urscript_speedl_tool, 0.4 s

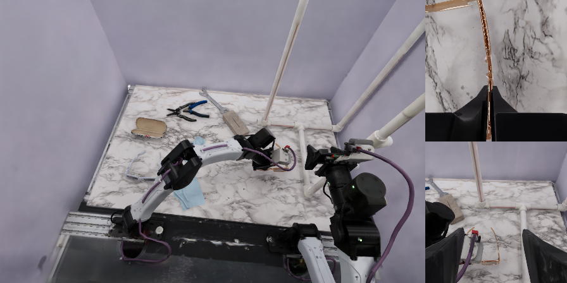R 331 552 337, 3 1 100, 100 0 -3, 66. L 247 868 429, 69 73 -4, -14 7 -99, 4. Camera 923, 1 84 54, 100 -2 0

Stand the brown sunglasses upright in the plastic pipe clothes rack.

speedl(in_tool([0.001, -0.003, 0.000, 0.01, 0.01, 0.00]), a=5) # right
rq_move(67) # right
speedl(in_tool([0.001, 0.000, -0.002, 0.01, 0.00, 0.00]), a=5) # left
rq_move(255) # left
